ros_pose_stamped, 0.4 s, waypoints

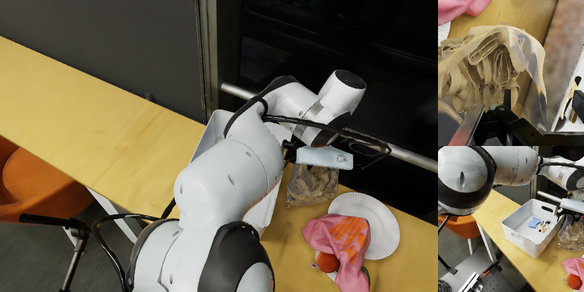R 739 -30 179, -6 10 -99, -34 93 12, 71. Camera 231 -3 918, 53 24 -81, 41 -91 -1
pose: {position: {x: 0.7392, y: -0.0301, z: 0.1789}, orientation: {x: 0.173, y: -0.983, z: -0.055, w: 0.022}}
gripper: {position: 0.0709}

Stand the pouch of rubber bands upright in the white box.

pose: {position: {x: 0.7386, y: -0.0269, z: 0.1761}, orientation: {x: 0.177, y: -0.982, z: -0.061, w: 0.014}}
gripper: {position: 0.0706}
